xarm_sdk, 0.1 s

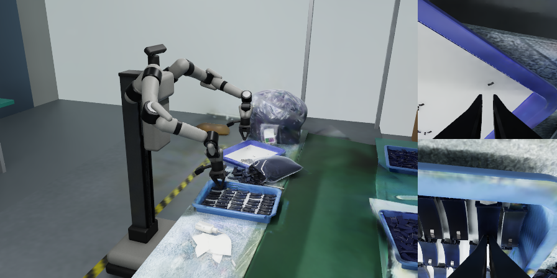R 434 -242 30, 15 1 -99, -13 99 -1, 2. L 403 323 76, 0 1 -100, -17 99 0, 11. Camera 906 -1720 836, -32 88 -34, 94 34 0
right.set_servo_cartesian([434.1, -241.9, 30.5, -179.2, 8.8, -172.4])
right.set_gripper_position(18)
left.set_servo_cartesian([402.9, 323.4, 76.4, 179.7, 0.1, -170.1])
left.set_gripper_position(101)

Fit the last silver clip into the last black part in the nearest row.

right.set_servo_cartesian([435.1, -240.2, 25.6, -179.8, 9.0, -172.7])
right.set_gripper_position(0)
left.set_servo_cartesian([404.7, 322.1, 77.5, 179.7, -0.2, -170.1])
left.set_gripper_position(112)
